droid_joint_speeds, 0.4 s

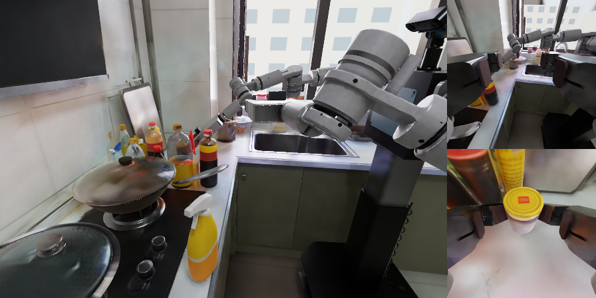R joints -7 91 159 26 -110 33 46, 956 -199 291, 76 2 -65, 2 -100 -1, 44. L joints -149 -42 132 -89 -136 63 58, 559 135 620, 9 -99 -14, -100 -9 -1, 100. Camera 636 881 767, 8 -92 -38, -100 -9 0

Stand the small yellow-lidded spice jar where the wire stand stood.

[-0.04, 0.01, -0.02, -0.02, -0.02, -0.04, 0.03, 0.61, 0.00, 0.00, 0.00, 0.00, 0.00, 0.00, 0.00, 0.00]
